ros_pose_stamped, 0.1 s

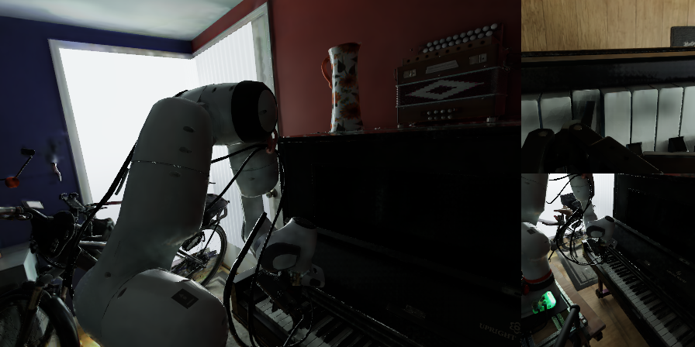R 422 130 2, -8 24 -97, 19 96 23, 88. Camera -103 -340 597, 71 68 -17, 68 -73 -10
pose: {position: {x: 0.4222, y: 0.1296, z: 0.0024}, orientation: {x: -0.089, y: -0.988, z: -0.119, w: 0.050}}
gripper: {position: 0.0882}

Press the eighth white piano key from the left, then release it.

pose: {position: {x: 0.4243, y: 0.1293, z: -0.0003}, orientation: {x: -0.089, y: -0.988, z: -0.119, w: 0.051}}
